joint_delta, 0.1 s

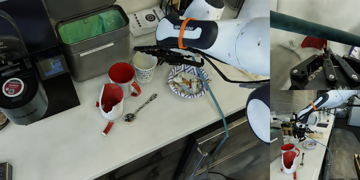R joints -4 30 0 -103 28 143 -141, 702 -6 38, 22 27 -94, -87 -39 -31, 7. Camera 144 327 869, 49 -19 -85, -37 -93 0

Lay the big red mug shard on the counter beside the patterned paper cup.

R490500509494506514493493
